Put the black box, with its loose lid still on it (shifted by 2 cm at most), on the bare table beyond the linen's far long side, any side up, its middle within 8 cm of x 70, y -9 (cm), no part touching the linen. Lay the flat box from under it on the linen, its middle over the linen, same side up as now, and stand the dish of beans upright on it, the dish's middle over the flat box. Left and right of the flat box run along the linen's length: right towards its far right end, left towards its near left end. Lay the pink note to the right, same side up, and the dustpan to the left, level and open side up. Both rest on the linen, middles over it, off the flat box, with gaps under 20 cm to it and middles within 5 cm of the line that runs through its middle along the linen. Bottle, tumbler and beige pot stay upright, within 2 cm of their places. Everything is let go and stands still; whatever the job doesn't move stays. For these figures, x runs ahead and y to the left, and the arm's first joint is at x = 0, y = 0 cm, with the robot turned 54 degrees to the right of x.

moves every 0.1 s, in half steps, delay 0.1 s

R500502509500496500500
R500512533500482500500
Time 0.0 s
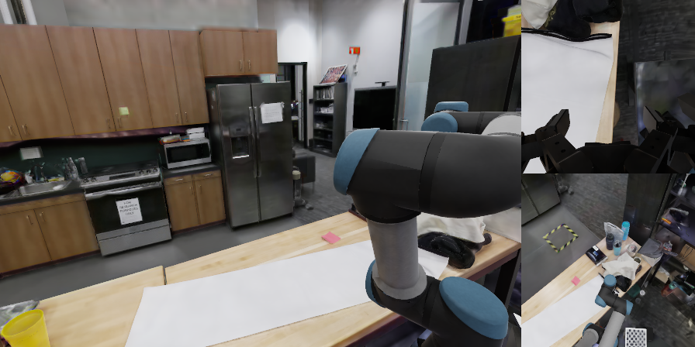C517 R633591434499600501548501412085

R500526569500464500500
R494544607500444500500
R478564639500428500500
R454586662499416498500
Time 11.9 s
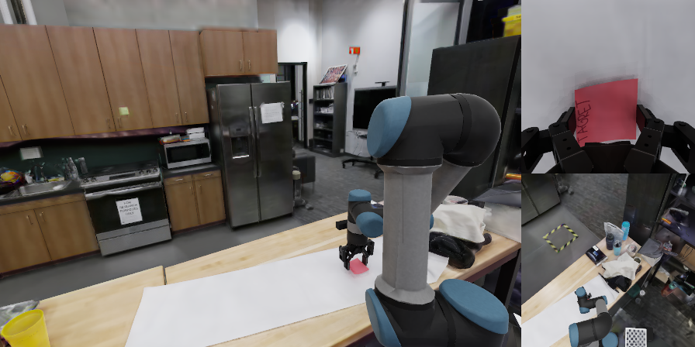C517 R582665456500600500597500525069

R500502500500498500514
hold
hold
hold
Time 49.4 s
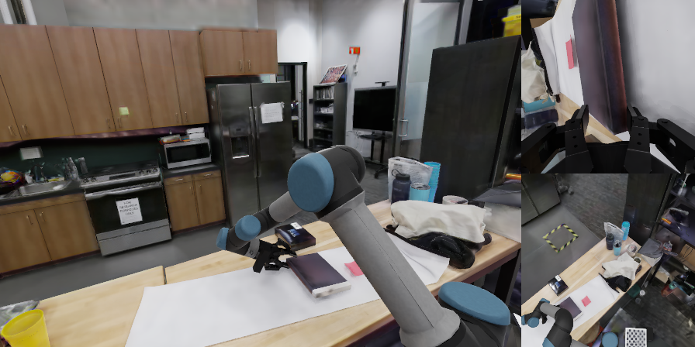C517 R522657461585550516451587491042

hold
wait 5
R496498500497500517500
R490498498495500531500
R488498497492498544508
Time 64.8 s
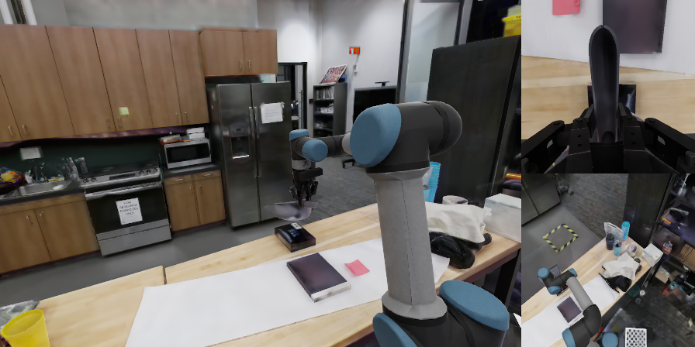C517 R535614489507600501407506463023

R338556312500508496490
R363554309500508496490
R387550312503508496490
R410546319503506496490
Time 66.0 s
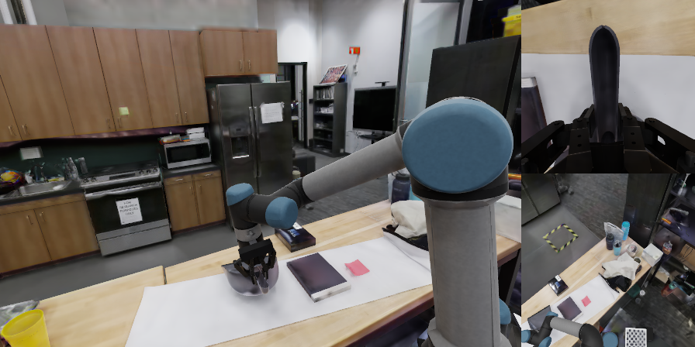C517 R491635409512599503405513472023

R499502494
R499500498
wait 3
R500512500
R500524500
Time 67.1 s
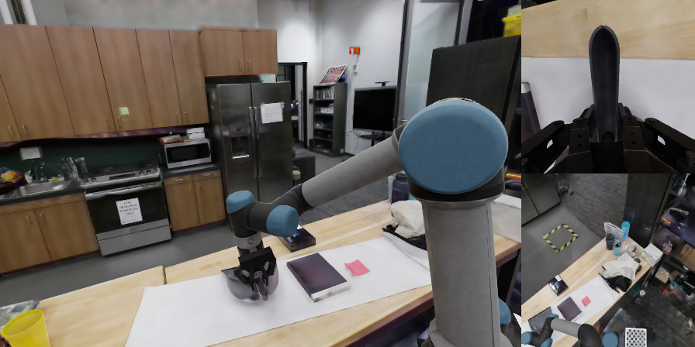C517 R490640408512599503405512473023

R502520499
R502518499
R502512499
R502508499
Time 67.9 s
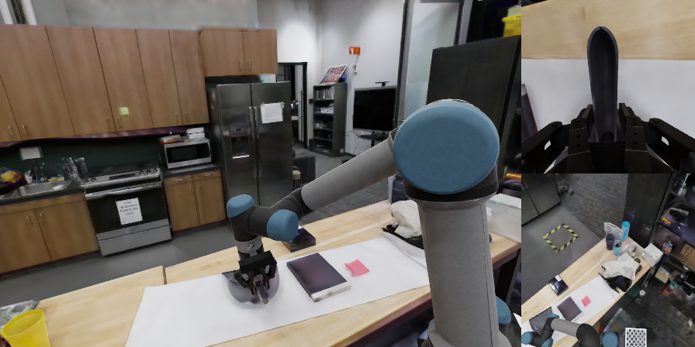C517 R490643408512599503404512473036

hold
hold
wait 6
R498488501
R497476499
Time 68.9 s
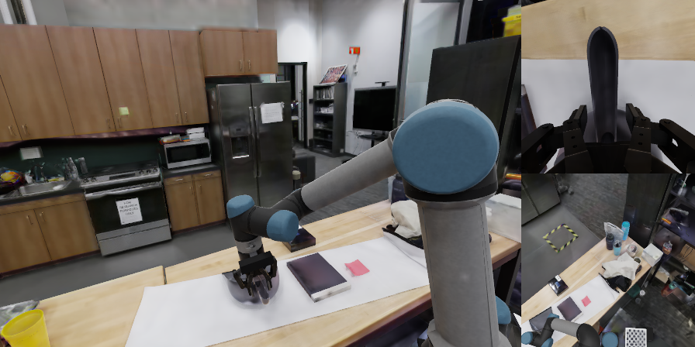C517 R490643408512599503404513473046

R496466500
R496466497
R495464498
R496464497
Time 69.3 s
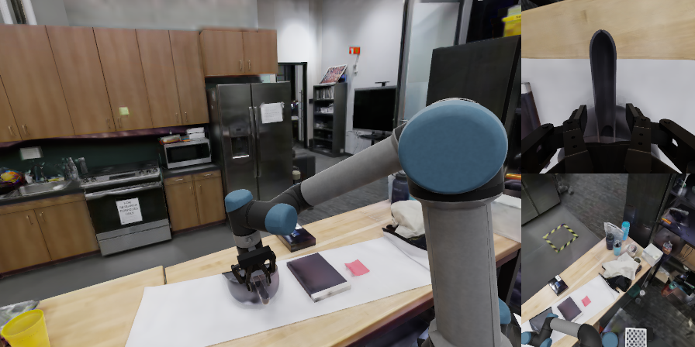C517 R490638408513599503404513473046

R495462498
R496462497
R497474499
R499486498
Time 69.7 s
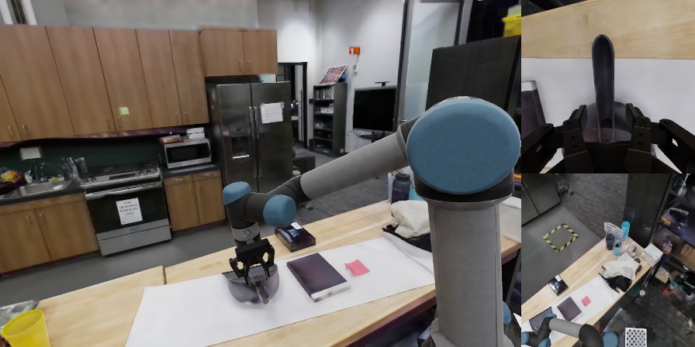C517 R489632408513599503404513473046

R499494498
R500496500
R500496500
R500496500
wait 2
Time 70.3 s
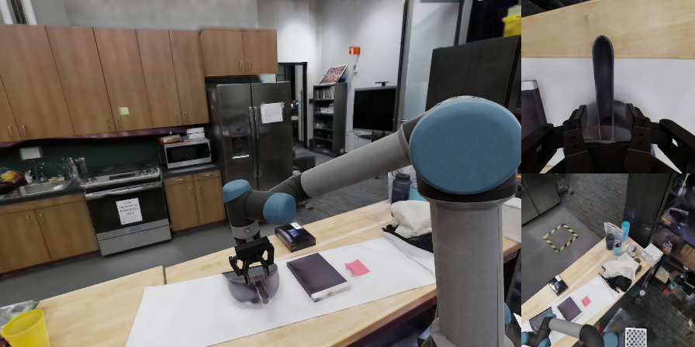C517 R489631408512599503404513473046

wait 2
R502500504
R502498514500508500500
R505496533501516502500
R507494552501528502500
R512494572501536502500
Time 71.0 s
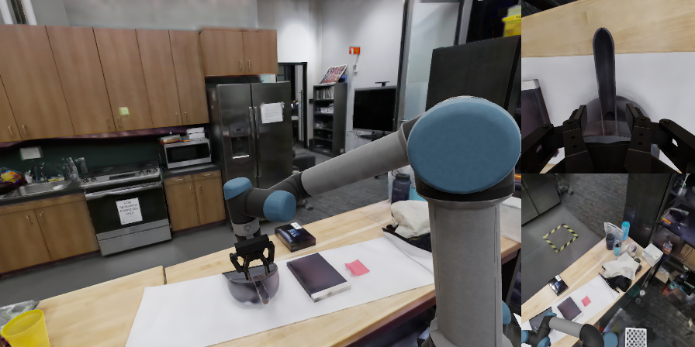C517 R490630411512599503403512479046

R517494590501544502500
R525494606503552501500
R534492621504560503500
R547490633504568503500
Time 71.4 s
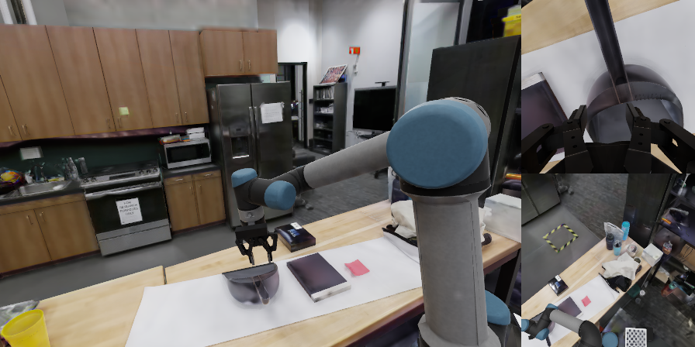C517 R493628427511599501401511508046

R559490645502574504500
R572490654502580504500
R587490662502584504500
R605488667504590503500
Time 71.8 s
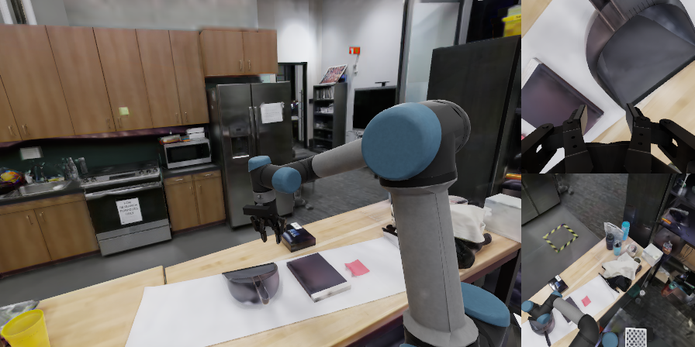C517 R504626453508600498415508552046

R622488670504594503500
R642486669504598503500
R660488665502600504500
R679488658501604502500
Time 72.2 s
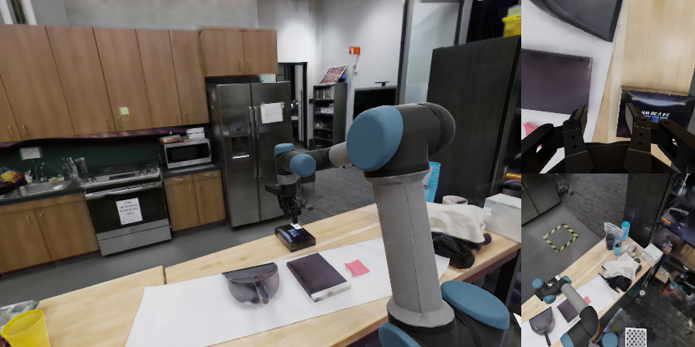C517 R527622484505600497459505591046

R697488649501606502500
R716488638501608502500
R731488624502608504500
R743490607502608504500
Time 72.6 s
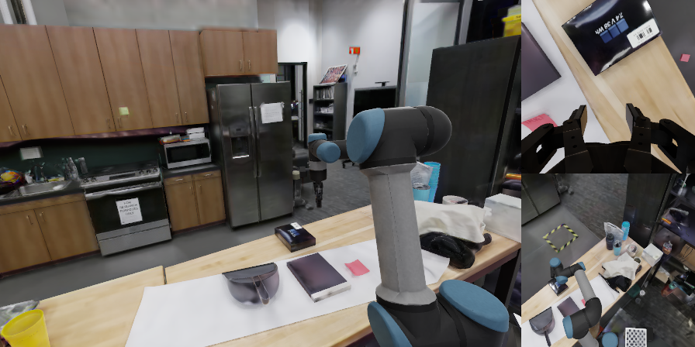C517 R563619510501600496524503597046

R755490590502608504500
R763490571502608504500
R769490550502608504500
R767492529499606503500
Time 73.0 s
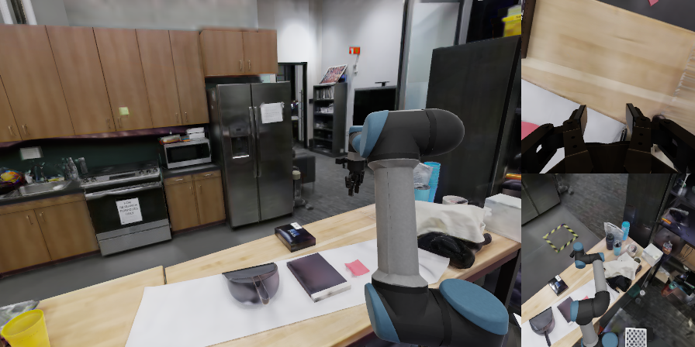C517 R609616526497600499580503560046

R766492509500604504500
R764494490500600504500
R757494471500596504500
R746496457500592504500
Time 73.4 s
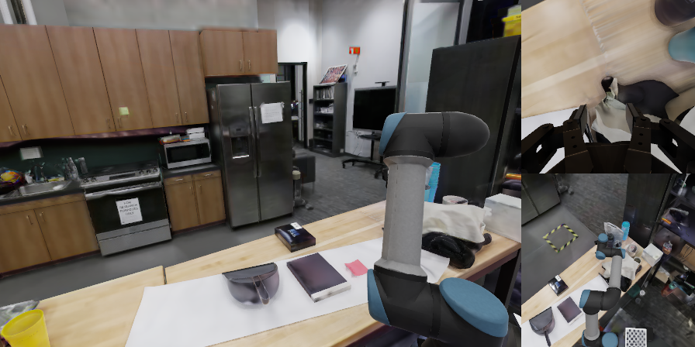C517 R657614527495600502600505500046

R732496443500590504500
R718498432500584504500
R701498425500578504500
R684500420502572504500
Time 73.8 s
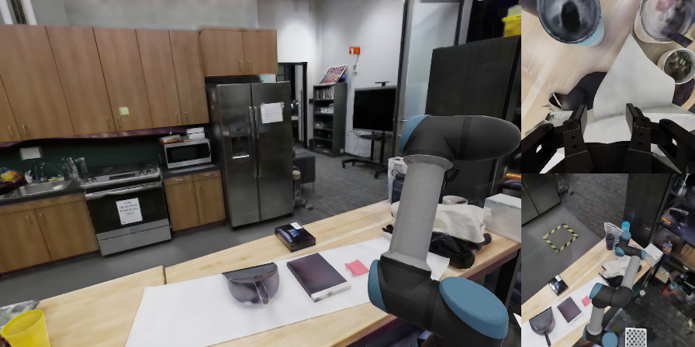C517 R698612516495600505585507447046

R664500421502566504500
R644502421500558504500
R623502427500550504500
R602504435500542504500
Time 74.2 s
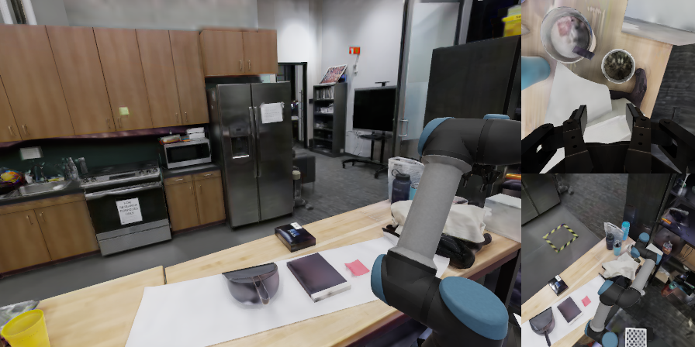C517 R727610502496600508557509418046

R580504446502534504500
R560504460501526502500
R536506474501516502500
R517506489498508501500
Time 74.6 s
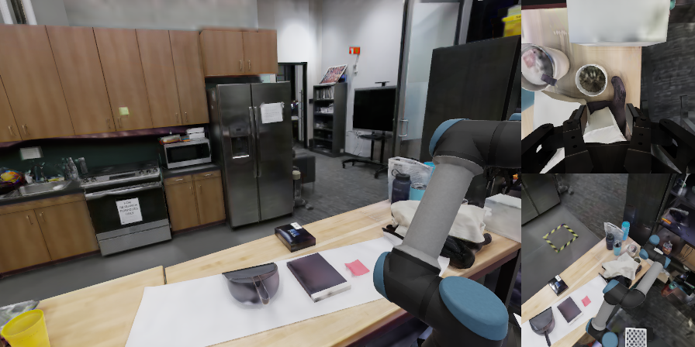C517 R741610493496599510539511409046

R507508497
R504508500
R502508499
R502508499
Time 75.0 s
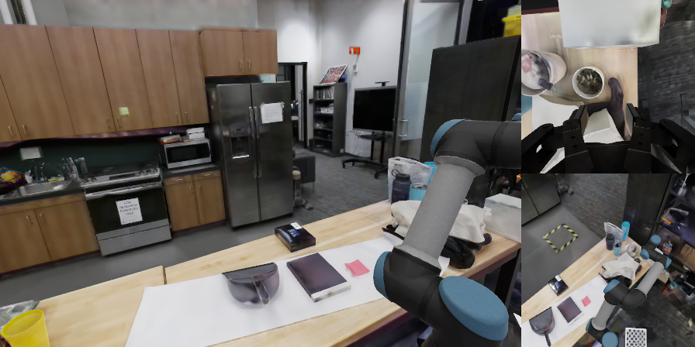C517 R742610492496599509538510408046

R502508499
R503506501
hold
hold
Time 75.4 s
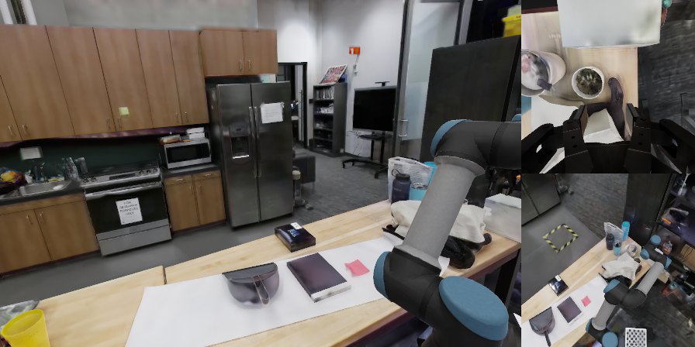C517 R742611492496599509537510408046

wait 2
R502522504
R500574513
R496640524500498500500
R487680528
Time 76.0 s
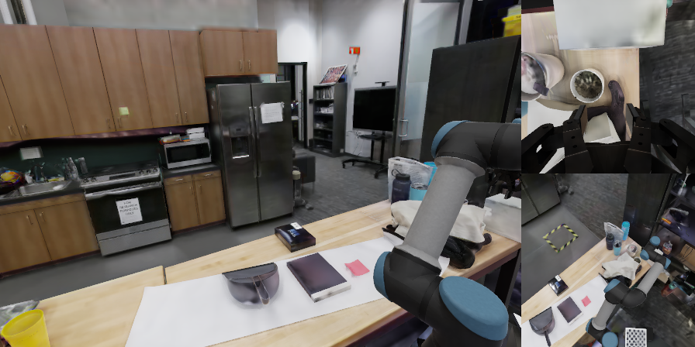C517 R743618493496599509537510408046

R481676525
R478626515
R486562507
R492518502
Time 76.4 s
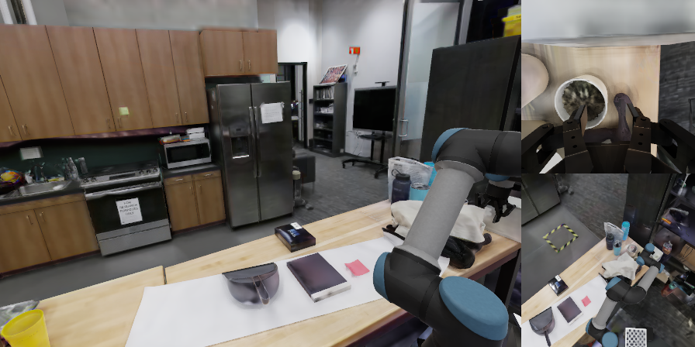C517 R740645497496599509538510408046

R495502503
R495502503
R495502503
hold
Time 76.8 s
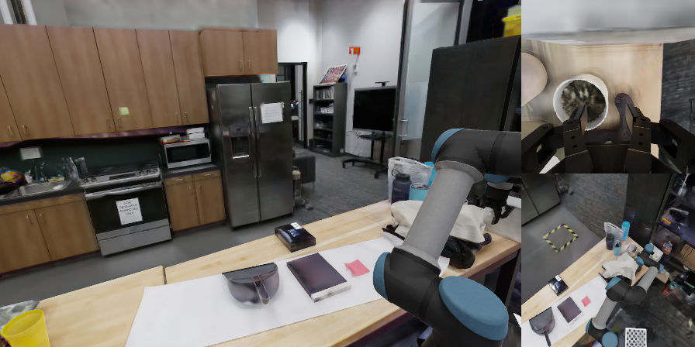C517 R740646497496599509538510408046

hold
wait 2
R497512499500498500480
R497522499500498500480
R497528499500498500481
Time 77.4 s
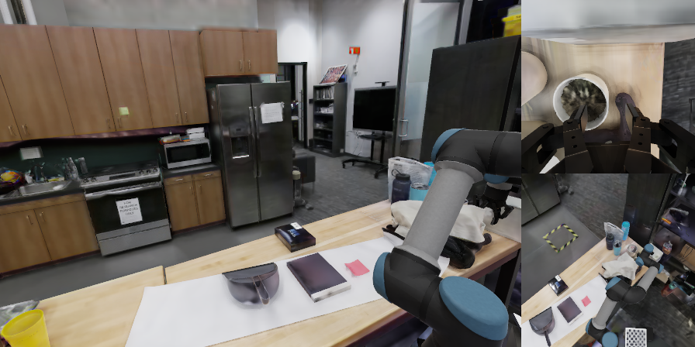C517 R739647497496599509538510408038

R498524501500500500495
R498516501
R498516501
R500516500
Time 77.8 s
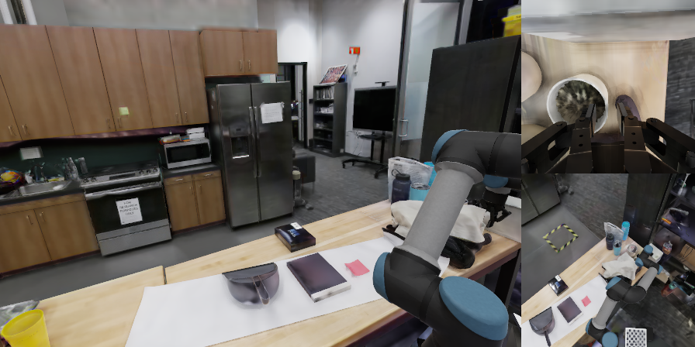C517 R739651497496599509539510408026

R500518500
R500512500
R500510500
R500506500
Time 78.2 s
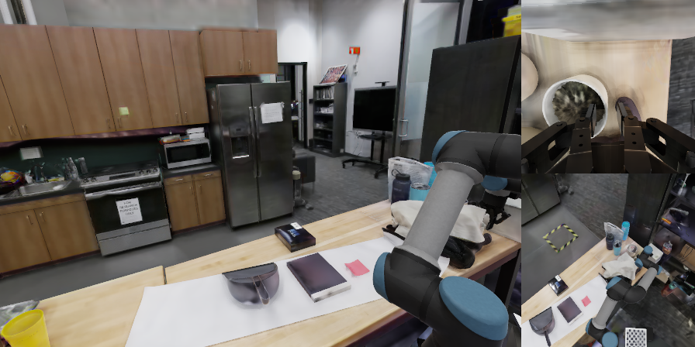C517 R739654497496599509539510408026

R500504500
R500502500500500500474
R501500502500500500474
R501500502500500500475
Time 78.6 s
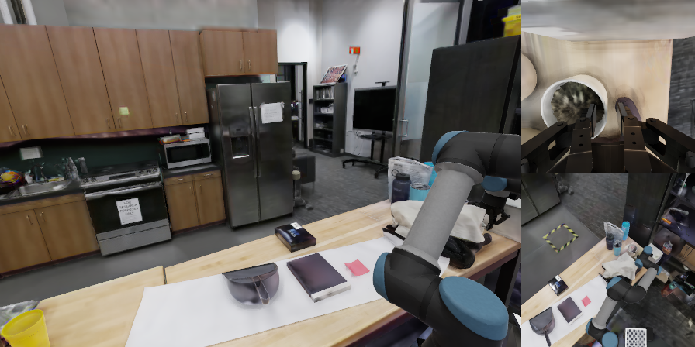C517 R739654497496599509539510408018

R501500502500500500490
R500500500500500500494
R500500500500500500494
R500500500500500500494
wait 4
R500494500
R500488500
R505480496
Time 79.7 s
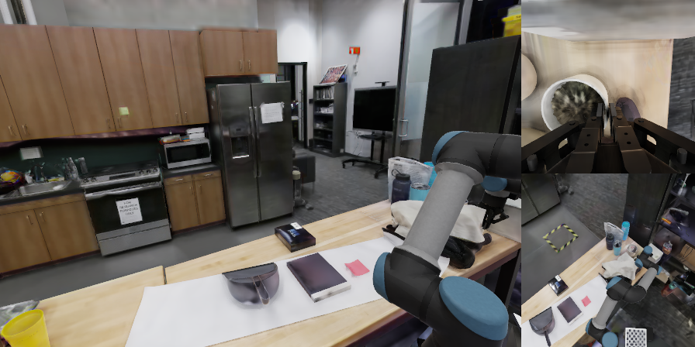C517 R739655497496599509539510408006

R512470492
R515462490
R513470494
R508478498
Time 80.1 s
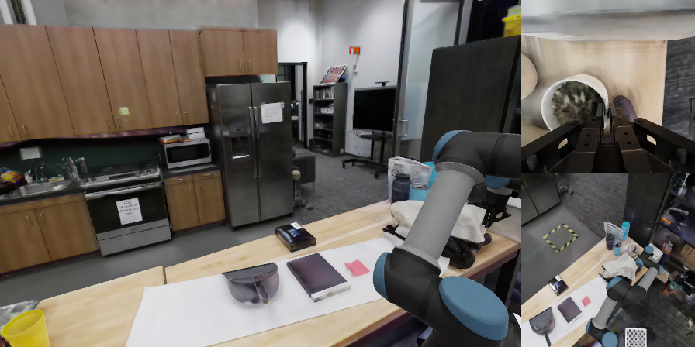C517 R740652496495600509539510408006

R506486499
R506486499
R506488499
R505488497
R504490498
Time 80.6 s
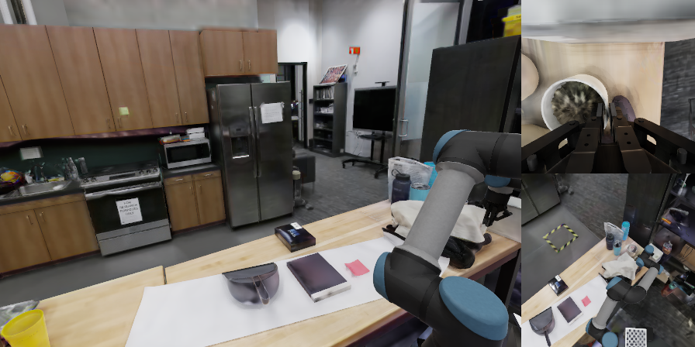C517 R740650496495600509539510408006

R502494499
hold
R504482500
R513438498
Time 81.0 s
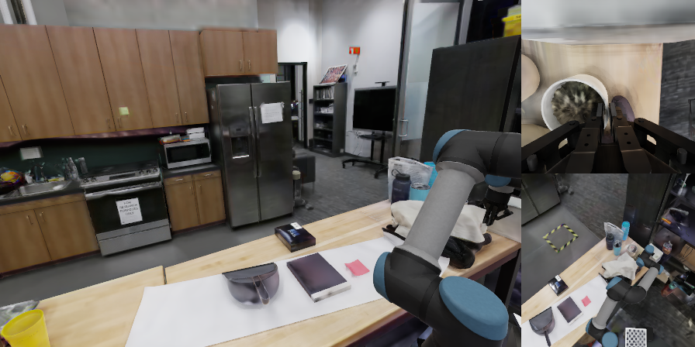C517 R740649496496600509539510408006

R520378495
R522324490
R515290480
R502280472
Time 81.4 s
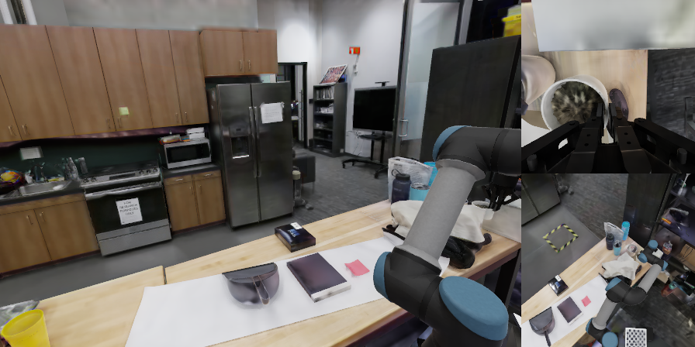C517 R743627495496600509539510408006

R490292465
R482330467
R483388475
R492450488
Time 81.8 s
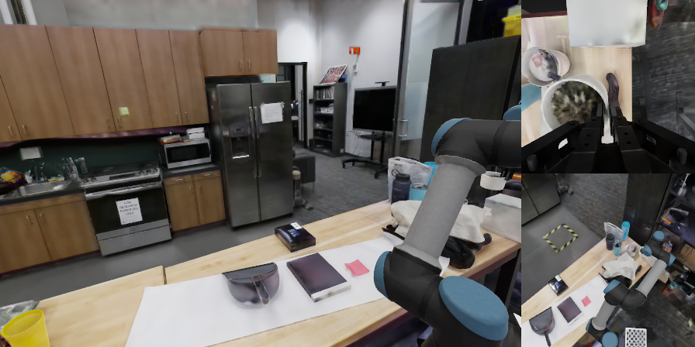C517 R742592489496600509539510408006

R498488496
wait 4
R492502506500498500494
R463508525500492500494
R422516549500484500494
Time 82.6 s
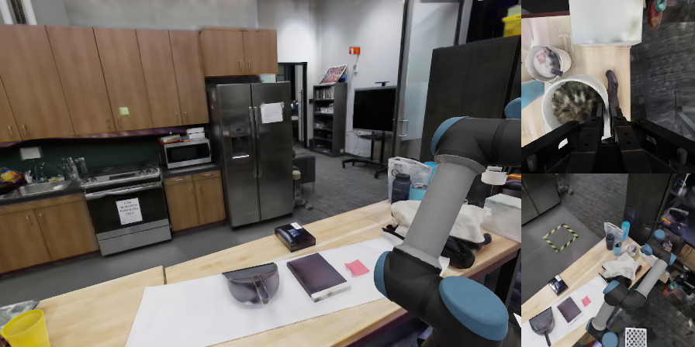C517 R740588488496600509539510409006

R374524574500474500494
R330532589500466500494
R288540594500460500494
R251550587500454500494
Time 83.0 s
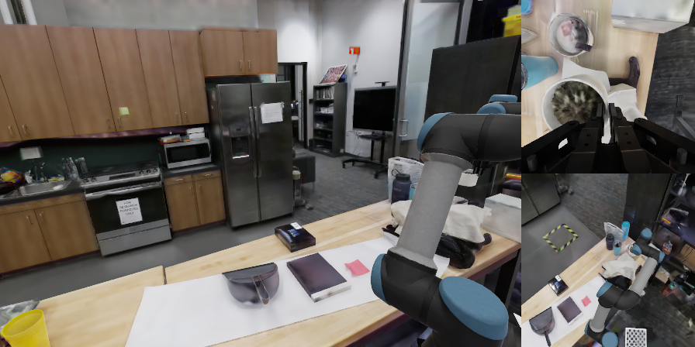C517 R717593501494600508554510416006

R221558571500448500494
R194564548500444500494
R298542522501464502494
R289546500501462502494
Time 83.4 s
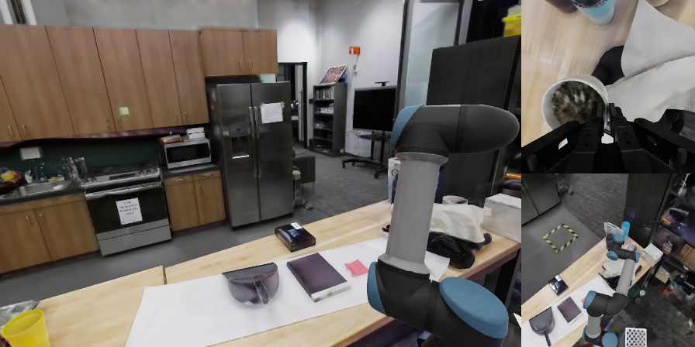C517 R668603513492599506577510437006

R261556475500456500494
R287550477500460500494
R294550455500460500494
R276560428500456500494
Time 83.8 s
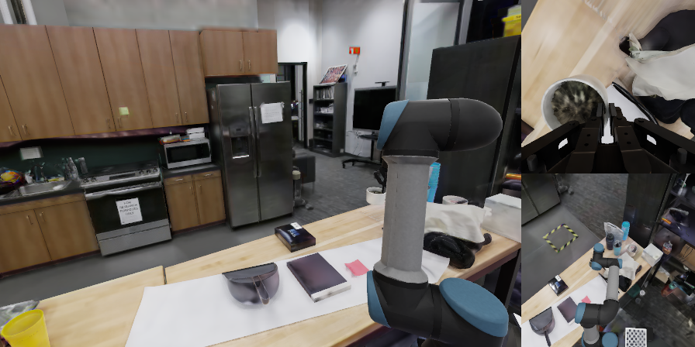C517 R631612510490599505590511457006

R302556431500460500494
R321552415500462500494
R317560388500458500494
R268580337500446500494
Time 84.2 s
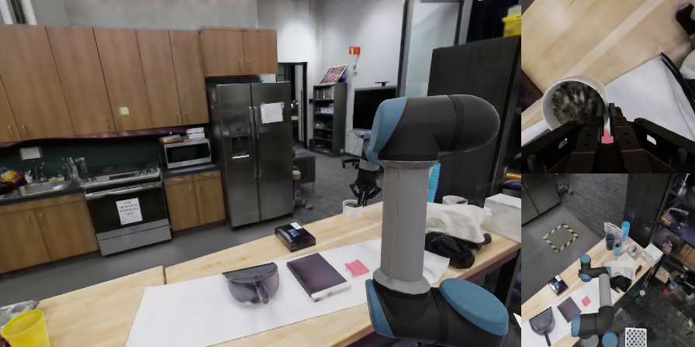C517 R597621496490599502597511480006

R305574332500450500494
R341566337500454500494
R376560349500460500494
R409548371500466500494
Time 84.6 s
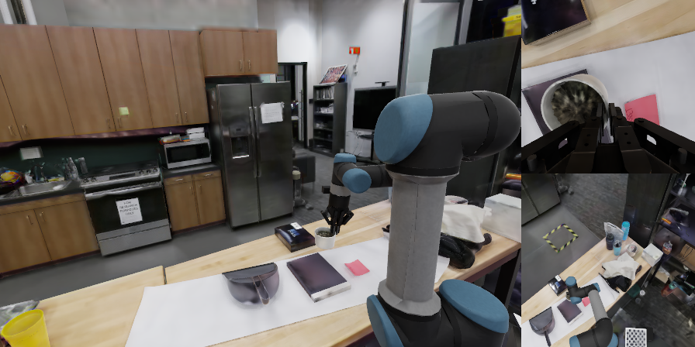C517 R562634467489599499599511511006

R439538401499476498494
R463524438499484498494
R483512470500494500494
R493504490
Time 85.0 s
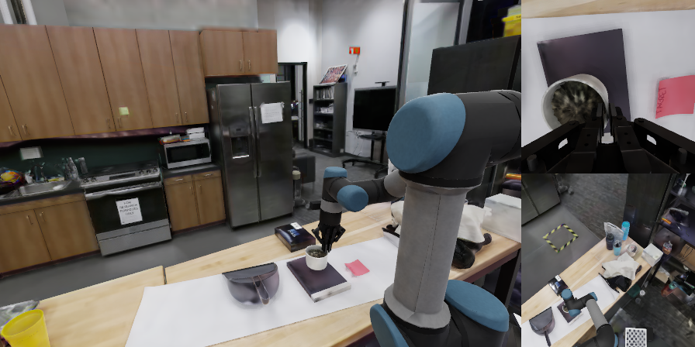C517 R552640451490599498596510525006

R498502496
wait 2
R498502496
hold
R499514498
R500526500
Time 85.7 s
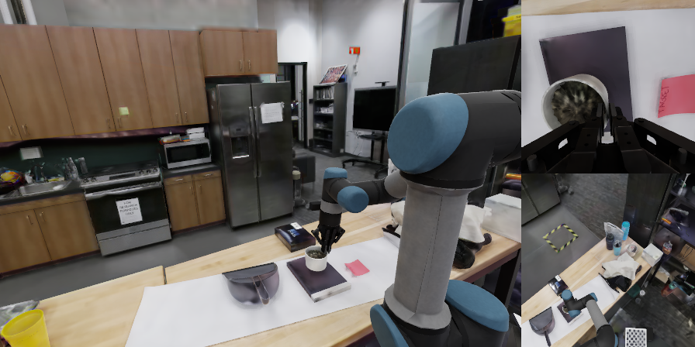C517 R551641450490599498596511525006

R500534500
R499528498
R499524498
R499520498
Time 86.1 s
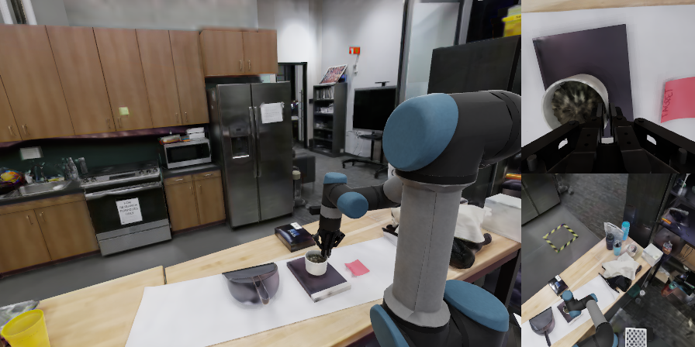C517 R551645450490599498596511525006

R500516500
R500512500
R500508500
R499506498
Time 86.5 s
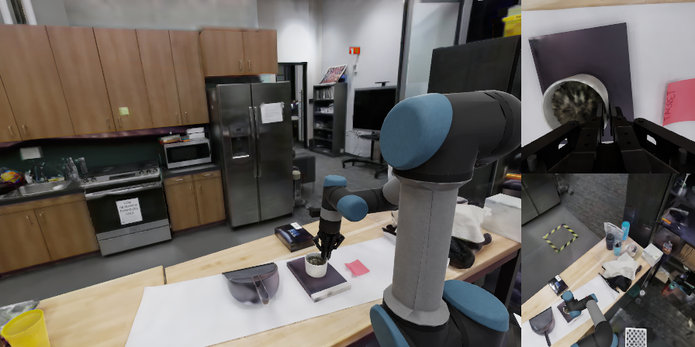C517 R551648450490599498596511525006

R499504498497500499524
R499502498497500499524
R500502500500500500524
R500502500500500500514
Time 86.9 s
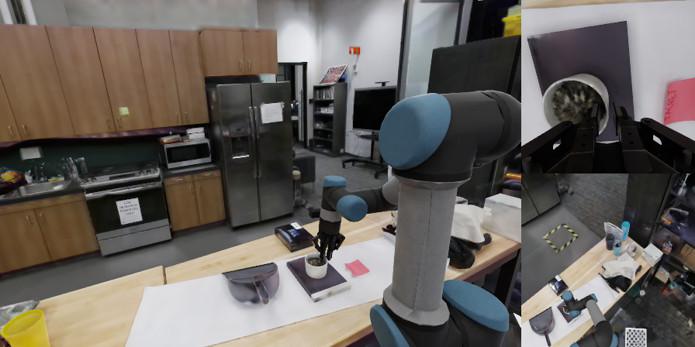C517 R551648450490599497596510525023

hold
hold
hold
hold
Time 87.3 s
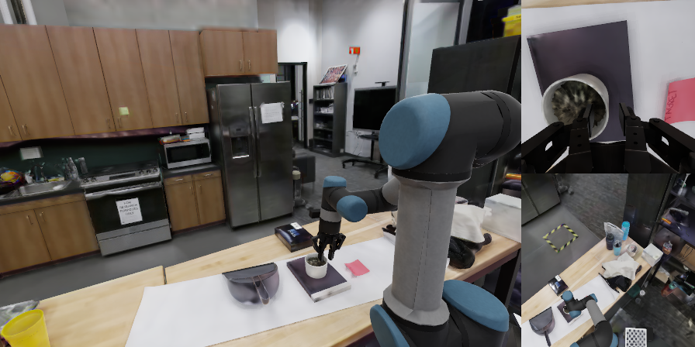C517 R551648450490599497596511525030

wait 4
R500488500
R500476500
R501470502
R501468502500500500540
R501468502500500500540
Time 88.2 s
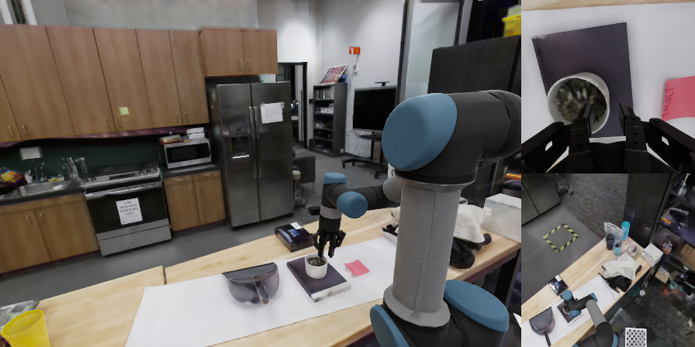C517 R551645450490599497596511525031

R500464500502500499540
R500464500503500501540
R500476500503500501530
R501488502500500500518
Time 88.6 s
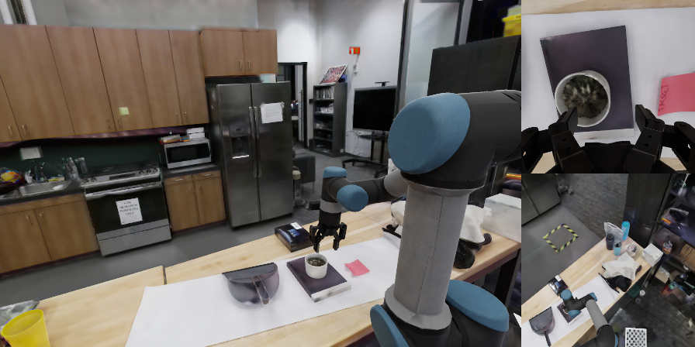C517 R551639450490599497596510525073

R501498502500500500506
hold
hold
hold
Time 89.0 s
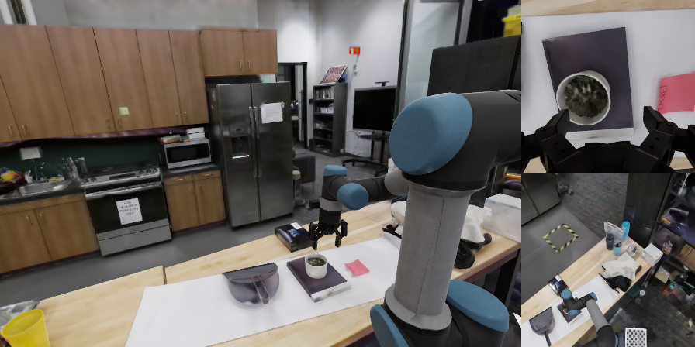C517 R551638450490599497596511525085

R512474506
R539420517
R562370519
R560376513
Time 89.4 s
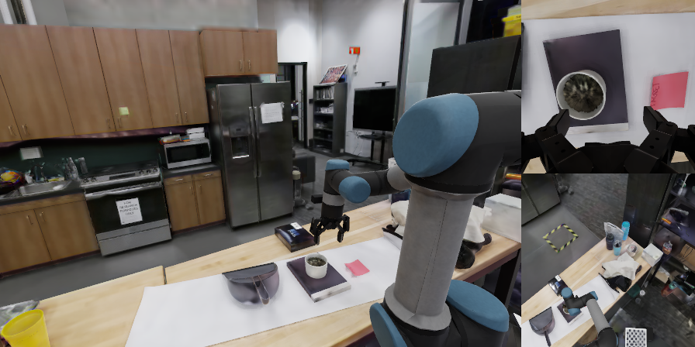C517 R555630451490599497596511525085

R533432504
R510480502
hold
hold
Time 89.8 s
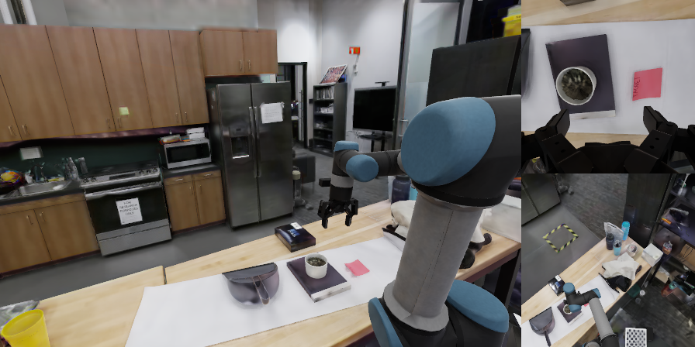C517 R561618452490599497596511525085

hold
hold
hold
hold
